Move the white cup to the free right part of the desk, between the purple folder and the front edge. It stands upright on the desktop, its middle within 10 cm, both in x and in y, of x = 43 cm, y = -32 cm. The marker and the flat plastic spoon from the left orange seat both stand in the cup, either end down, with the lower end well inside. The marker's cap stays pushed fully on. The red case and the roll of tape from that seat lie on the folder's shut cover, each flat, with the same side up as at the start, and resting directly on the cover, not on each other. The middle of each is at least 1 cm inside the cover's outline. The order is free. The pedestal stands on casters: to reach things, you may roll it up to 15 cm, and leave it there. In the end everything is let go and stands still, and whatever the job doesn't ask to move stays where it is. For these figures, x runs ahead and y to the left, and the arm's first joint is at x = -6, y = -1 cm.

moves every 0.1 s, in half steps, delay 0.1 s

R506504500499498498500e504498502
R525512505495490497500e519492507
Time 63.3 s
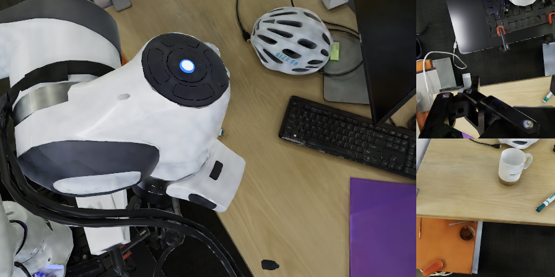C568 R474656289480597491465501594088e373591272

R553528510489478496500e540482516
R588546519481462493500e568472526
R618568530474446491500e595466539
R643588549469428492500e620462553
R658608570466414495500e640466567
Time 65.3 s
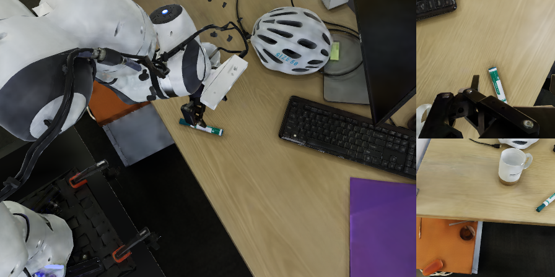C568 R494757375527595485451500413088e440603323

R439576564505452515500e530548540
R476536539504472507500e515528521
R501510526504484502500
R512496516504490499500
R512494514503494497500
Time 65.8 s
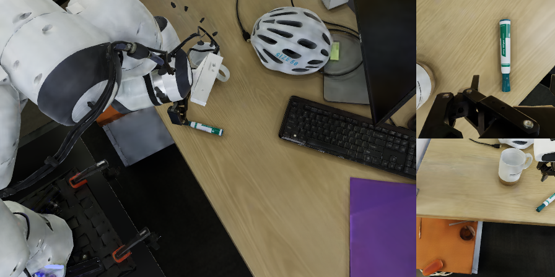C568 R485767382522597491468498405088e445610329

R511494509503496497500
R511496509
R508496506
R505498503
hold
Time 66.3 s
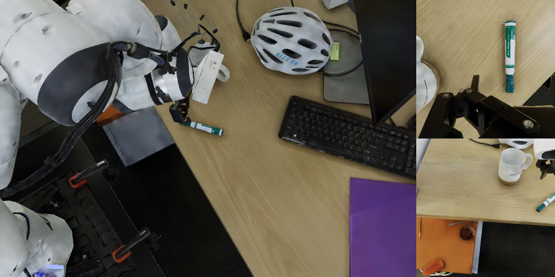C568 R486767383523597493469500405088e445610329

hold
hold
hold
hold
hold
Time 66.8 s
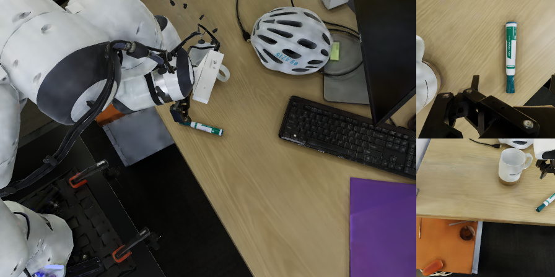C568 R486767383523597493470500405088e444611330

hold
hold
R500524494495502488460
R501550489490502477460
R498572489489506469460
R493582492489506469468
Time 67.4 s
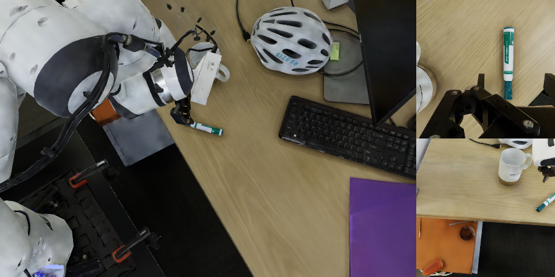C568 R487771381531594489470499405067e442613334

R499568498493506477477
R506560500494506481486
R514548498497506484495
R516542497498506486500
R512534495498506489500
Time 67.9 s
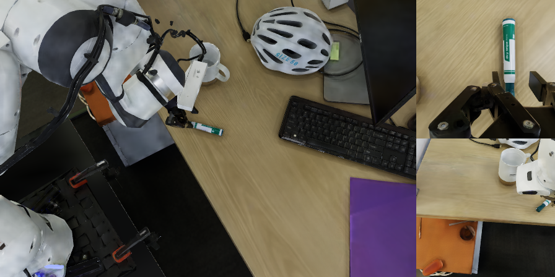C568 R485781381541590486470499405043e438621345

R509530498498506491500
R507526499499506493500
R507524499500506494500
R506524498499504496500
R505524496499504496500
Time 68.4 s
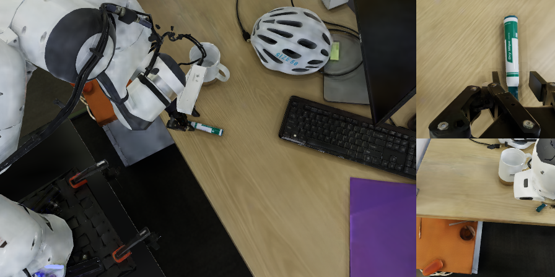C568 R486786380543589485469499405043e438625349

R503522497499504496500
R503516497499504496500
R502510499500504497500
R502506499502504496500
R502504499502506496500
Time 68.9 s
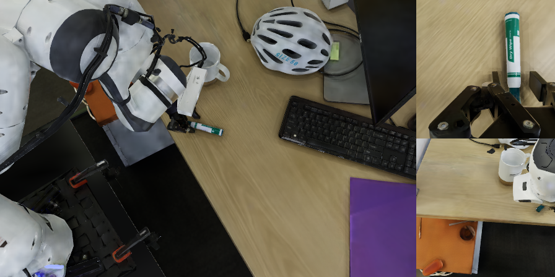C568 R486788380543589485469499405043e438627350

R502504499500506497500
R502504499
hold
hold
hold
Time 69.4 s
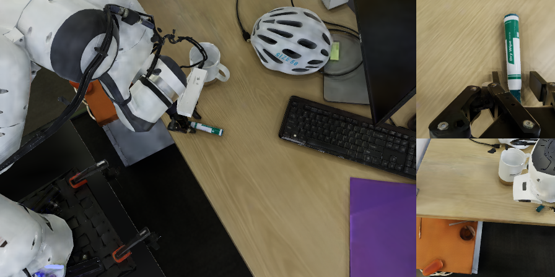C568 R487788380544588484467500406043e438628350

hold
hold
hold
hold
hold
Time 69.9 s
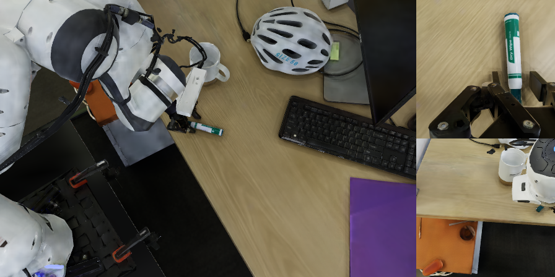C568 R487788380544588484467500406043e438628350

hold
R499500498500500500460
R499500498500500500460
R499500498500500500460
R499500498500500500468
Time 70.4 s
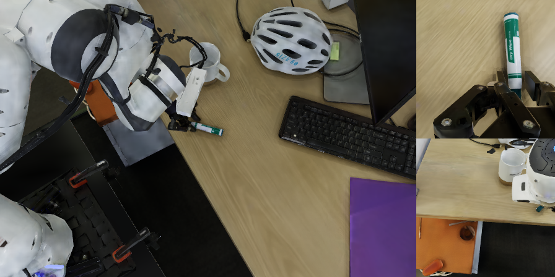C568 R487789380544588484467500406023e438628350

R499500498500500500477
R499500498500500500484
R499500498500500500484
R499500498500500500484
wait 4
R500472500501500502490
R500444503503500503490
R500418513508504509490
R501396520513504515490
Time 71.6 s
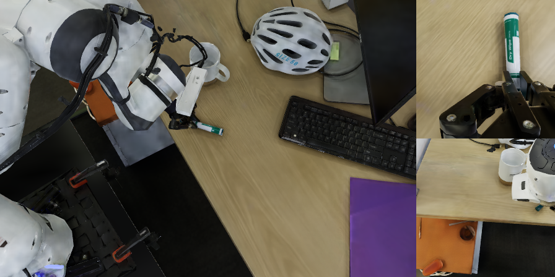C568 R487786382543589485465501406016e439625347

R504386529520506523490
R503388531525508529490
R503394537527508535490
R503400540529508536490
R502404546530508538490
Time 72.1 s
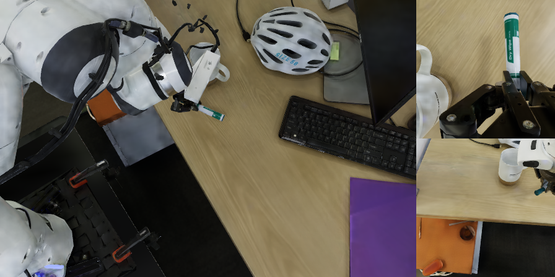C568 R488769390527596494456507410016e443615335

R501408550533508538490
R502412554533510538490
R505416554533510538490
R506424556531510539490
R510428560531510539490
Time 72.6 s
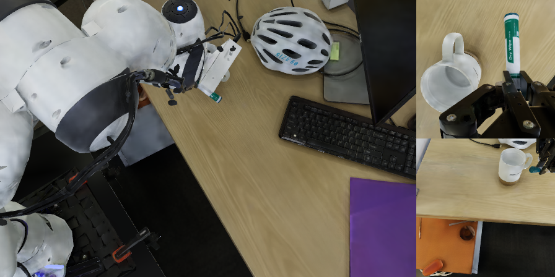C568 R487754400502599512445511418016e452611318

R516436568530510540490
R517446575531510542490
R518454582532510543490
R519458586534510545490
R519464584532510543490
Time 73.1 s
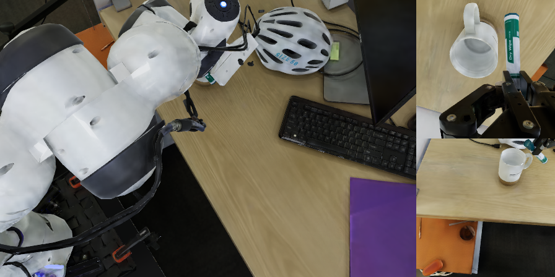C568 R487743411479593528434508425016e461614307

R521470577528508539490
R521476567526506533490
R519484550520502523490
R518484542517502517490
R517484535516502515490
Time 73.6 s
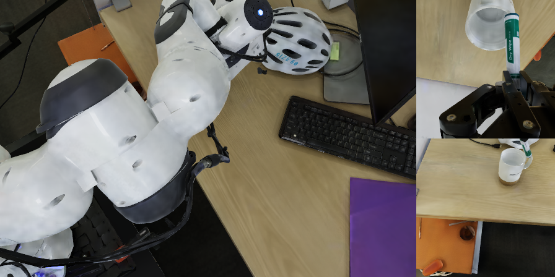C568 R488739421463584540429502429016e469624302

R517484532515502514490
R518484527513500512490
R519486526513500512490
R518486524512500511490
R518486524512500511490
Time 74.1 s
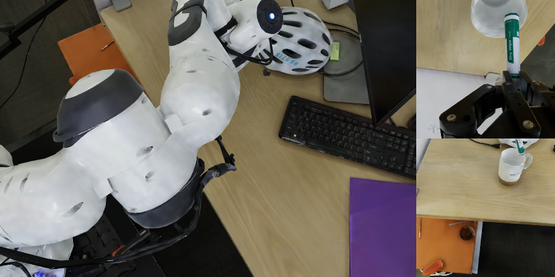C568 R488737425457578545427499431016e472629302

R519490518511500509490
R517492514510500505490
R518496508507498502490
R517496504507498499490
R517496504507498499490
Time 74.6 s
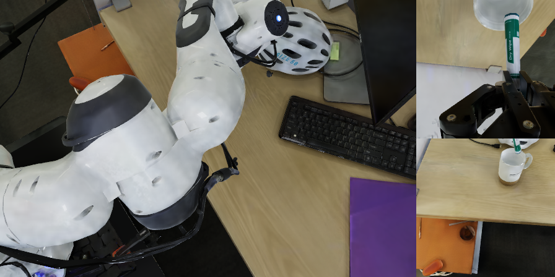C568 R489736427454575547427498432016e473632302

R517496504507498499490
R515496503
R508498501
hold
hold
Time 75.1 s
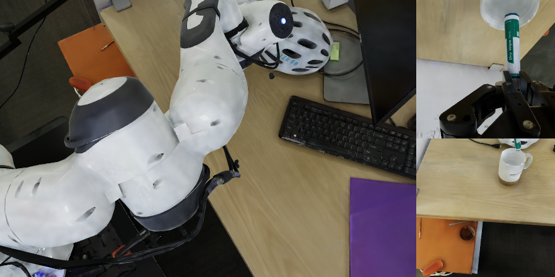C568 R491735428454574549427500431016e474633301

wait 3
R500526500
R500554500
R500576500
R504592502
R508574506
